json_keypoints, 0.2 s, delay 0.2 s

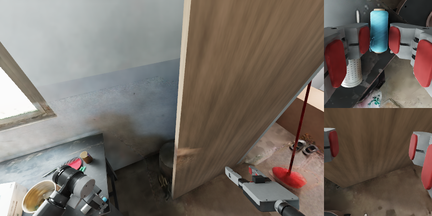R 382 -410 163, 74 0 -67, 1 -100 2, 106. L 262 335 16, 0 0 -100, -58 -81 0, 33. Base. Camera 78 2 921, 72 0 -70, 0 -100 0
{"right": {"points": [293.6, -409.1, 244.0, 381.7, -346.6, 162.1, 383.0, -472.6, 164.4]}, "left": {"points": [262.1, 335.0, 135.6, 247.0, 313.2, 15.6, 277.9, 356.3, 15.6]}, "base": [0.0, 0.0, 0.000]}

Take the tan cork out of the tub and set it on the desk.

{"right": {"points": [293.7, -409.0, 244.0, 381.7, -346.6, 162.0, 383.0, -472.6, 164.3]}, "left": {"points": [261.9, 335.1, 135.8, 246.4, 312.4, 15.8, 278.6, 357.1, 15.8]}}
